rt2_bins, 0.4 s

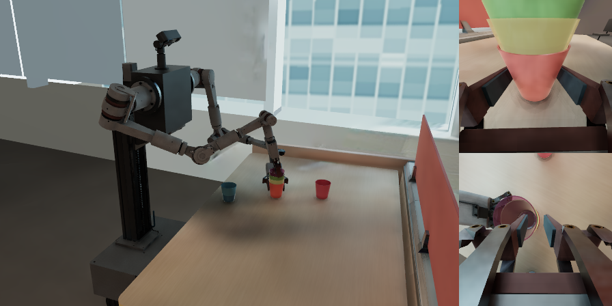R 600 120 146, 18 24 -95, 50 -86 -13, 27. L 585 153 42, 33 -91 -27, -94 -34 1, 68. Base. Head 0 56. Camera 1034 -1659 911, -34 88 -34, 93 36 0

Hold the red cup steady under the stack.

0 117 120 158 127 128 128 165 124 137 132 127 128 127 0 128 128 128 128 128
